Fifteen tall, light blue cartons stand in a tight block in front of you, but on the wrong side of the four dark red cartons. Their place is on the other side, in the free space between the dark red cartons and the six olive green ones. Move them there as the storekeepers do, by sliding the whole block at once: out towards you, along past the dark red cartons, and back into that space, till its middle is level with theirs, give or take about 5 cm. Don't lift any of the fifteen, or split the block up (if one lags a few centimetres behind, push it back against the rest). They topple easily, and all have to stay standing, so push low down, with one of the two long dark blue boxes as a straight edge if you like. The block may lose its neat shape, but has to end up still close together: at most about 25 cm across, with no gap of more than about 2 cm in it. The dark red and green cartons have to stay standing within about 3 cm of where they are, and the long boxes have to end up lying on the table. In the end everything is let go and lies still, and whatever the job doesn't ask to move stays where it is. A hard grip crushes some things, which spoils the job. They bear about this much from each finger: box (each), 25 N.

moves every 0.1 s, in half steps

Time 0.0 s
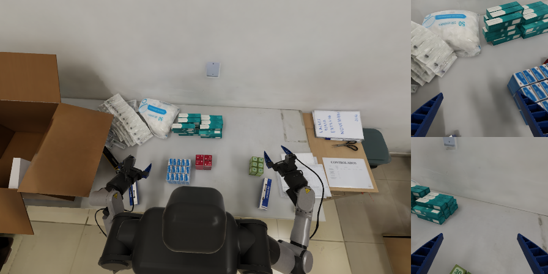C565 R599743346471525592595499530102e591721220 L417750331528558577594500465102e410740222

L497502492496498500500
L493502485492498499500
L483508467484494499495e451472474
L477512452478492498495e437460466
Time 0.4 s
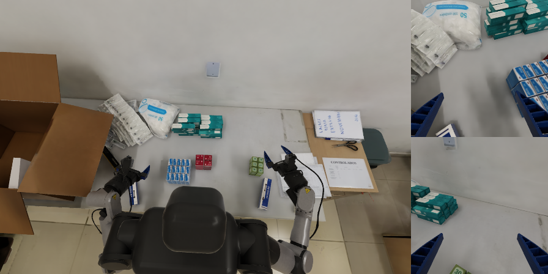C565 R599743346471525592595499530102e591721220 L414751327527564572595495469099e405737220

L473528430468490499490
L465534421460484500492
L462538419460482502489e443448471
L462540419460482502493e437438466
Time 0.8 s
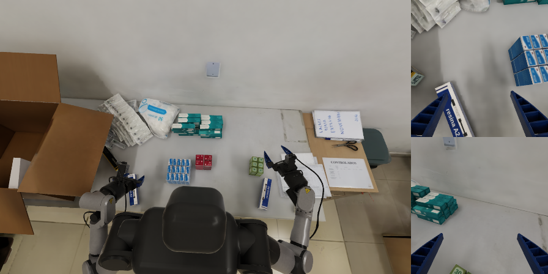C565 R599743346471525592595499530102e591721220 L408759311520581555598487483087e395729215

L466552415456482504490
L467554423458482504492
L469558427458480504492e439428492
L469560427458478506495e440428504
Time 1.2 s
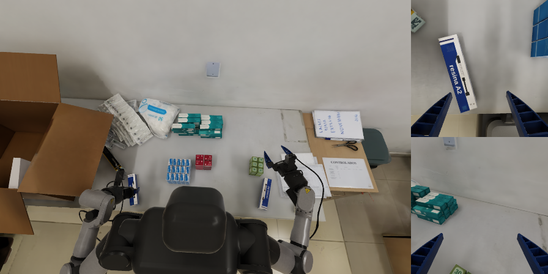C565 R599743346471525592595499530102e591721220 L401770295511595530599487503076e383716213

L474562432461480510500
L476562438461480510500
L484552455469484507500e456460544
L485544469475488508500e464468548
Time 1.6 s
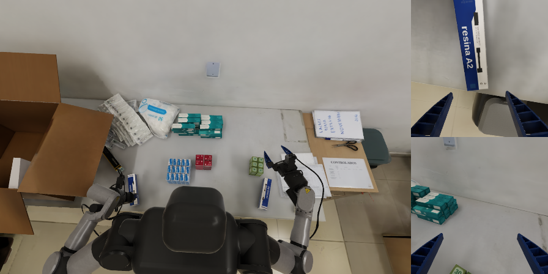C565 R599743346471525592595499530102e591721220 L397781284503600507598496520074e374707219

L490530483482492506500
L495518492490496503500
L500508498e486482517
Le487480511
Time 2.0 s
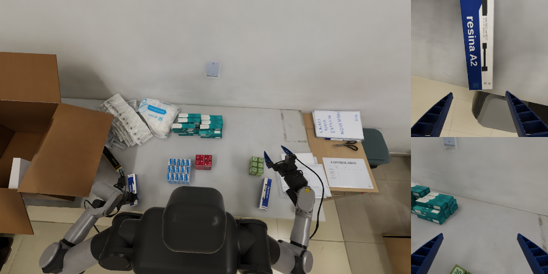C565 R599743346471525592595499530102e591721220 L396784283501600501597499523074e371705224

L498500496
L500502496
hold
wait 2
L500510498
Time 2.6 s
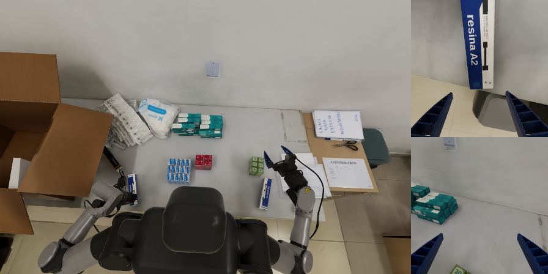C565 R599743346471525592595499530102e591721220 L396785282501600500597499523074e371704224

L500522498
L504544498e493492515
L508562497e492496521
L501562492
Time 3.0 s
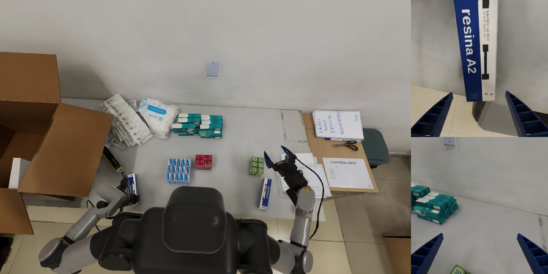C565 R599743346471525592595499530102e591721220 L396795281500600500597499523074e370704226

L502554498
L502536502e498504518
L502522502e492492519
L498510500500500502493
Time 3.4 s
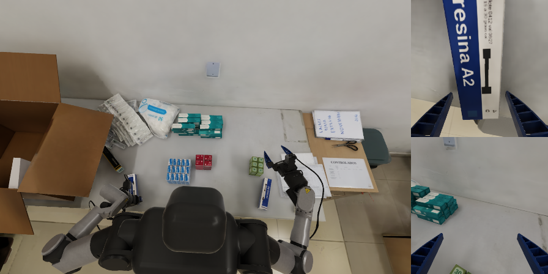C565 R599743346471525592595499530102e591721220 L396802281501600500597500523073e370705228

L500502502500500502493
L502500502500500500486
L502500502500500500486
L502500502500500500486
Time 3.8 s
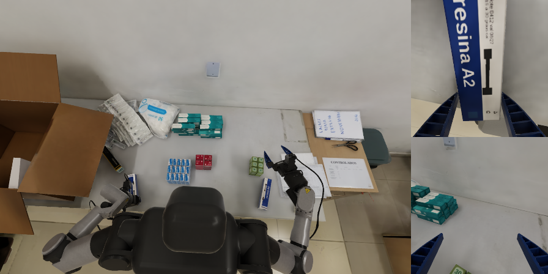C565 R599743346471525592595499530102e591721220 L396802281500600500597500523055e370705229

L502498502500500500486
L500500502500500500486
L500500502500500500486
L500500500500500500486
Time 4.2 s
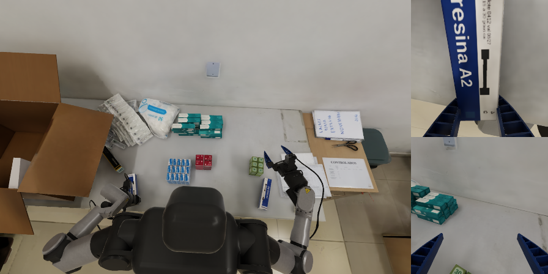C565 R599743346471525592595499530102e591721220 L397802281500600500597500523039e370706229

L500500500500500500486
L500500500500500500486
L500500500500500500493
L500500500500500500493
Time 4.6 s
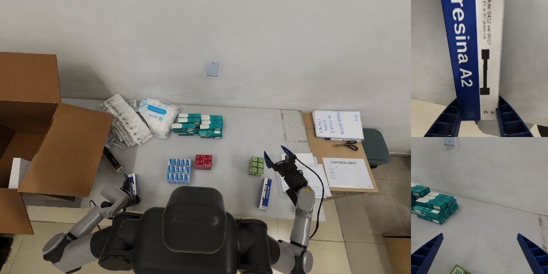C565 R599743346471525592595499530102e591721220 L397802281500600500597500523039e370705229

L500488500500500500493
L500478500
L498472500
L498472500e485466507
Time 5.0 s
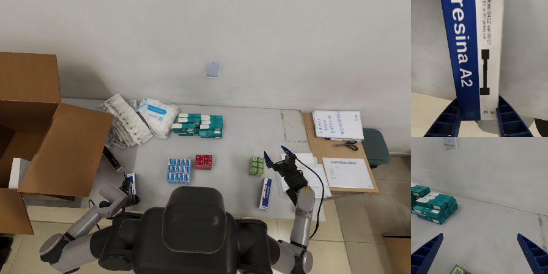C565 R599743346471525592595499530102e591721220 L397798281500600500597500523039e369703229

L498484500e489474509
L498494502
hold
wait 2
L505498516500508500490
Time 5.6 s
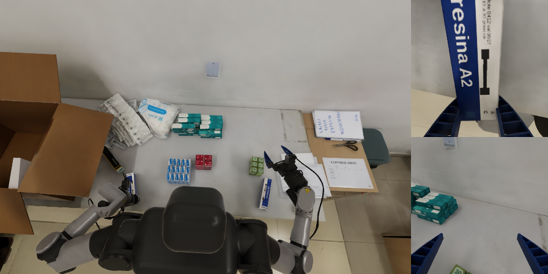C565 R599743346471525592595499530102e591721220 L397796282500600500598500522039e368700231

L511498529500516500490
L517496553502528500490
L524494566500534500490e495504577
L530490586502540500490e501504594
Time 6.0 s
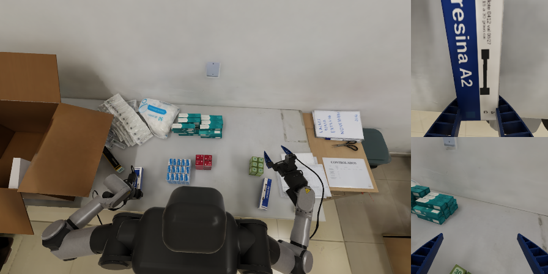C565 R599743346471525592595499530102e591721220 L401795292500600499600500501039e368703243

L531488596502546500490
L538490605502548500490
L545492612502552500490
L551492616502554500490e540512611
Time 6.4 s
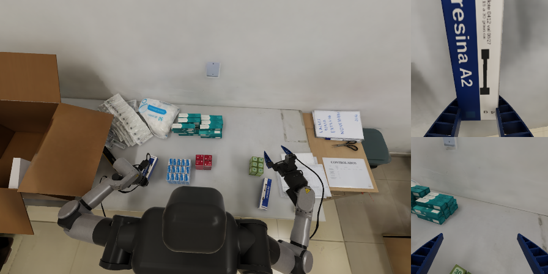C565 R599743346471525592595499530102e591721220 L409794313500600499593500464039e374708262

L553492616502554500490e547502612
L551496616502556500490
L555502611500556500490
L558508603500558500490
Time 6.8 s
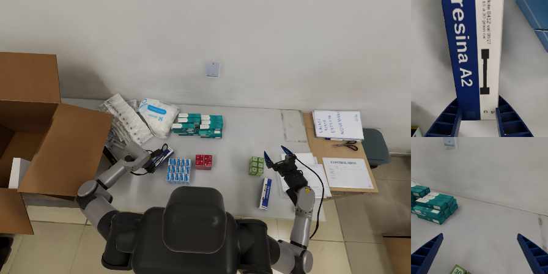C565 R599743346471525592595499530102e591721220 L419795335500600499569499428039e386710282

L559512597502560500490e578490585
L558516583502562500490e577484575
L557514573502566502490
L559516551500564500490
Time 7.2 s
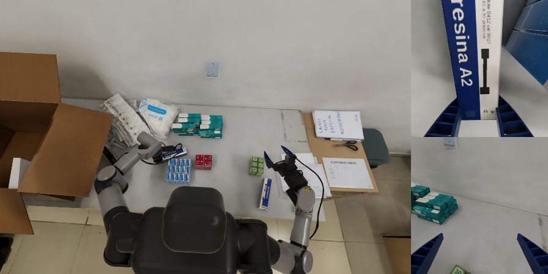C565 R599743346471525592595499530102e591721220 L432798351500600500527500404038e402709296

L558514537500560500490
L544510522500548500490
L537506513500538500490
L517504506500520500490
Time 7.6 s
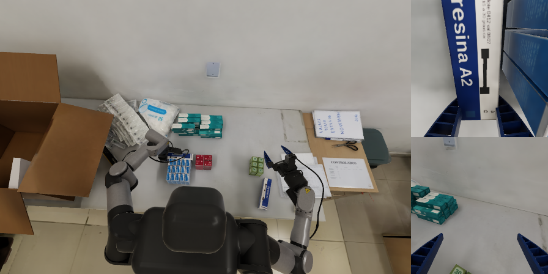C565 R599743346471525592595499530102e591721220 L440800355500600499494499400038e412710300

L506500503
hold
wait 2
L500500496
L499500492
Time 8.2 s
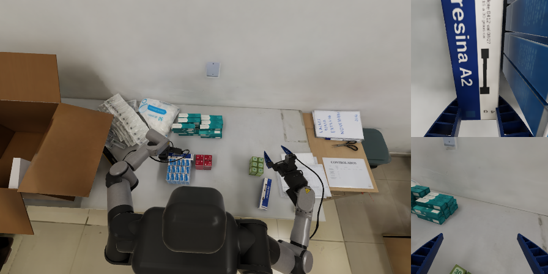C565 R599743346471525592595499530102e591721220 L441800355501600500493500400038e411710300

L498502480
L495502472
L494504460
L494504454e457488486
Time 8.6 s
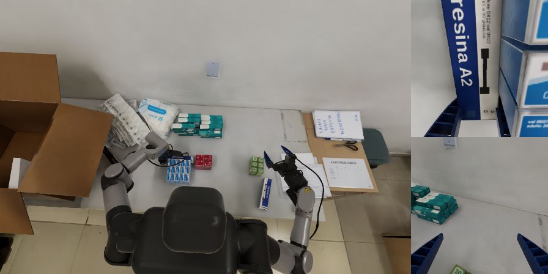C565 R599743346471525592595499530102e591721220 L440800350501600500494500400038e406710298

L495504444e454486484
L493502442
L494504440
L492504438498500502490
